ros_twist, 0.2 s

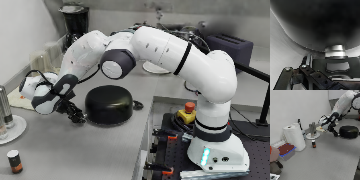R 574 -224 23, -57 -42 -70, -56 83 -4, 83. Camera 112 862 834, 16 -85 -50, -98 -18 0

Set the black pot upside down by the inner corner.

twist: {linear: {x: 0.000, y: 0.000, z: 0.000}, angular: {x: 0.00, y: 0.00, z: 0.00}}
gripper: {position: 0.043}
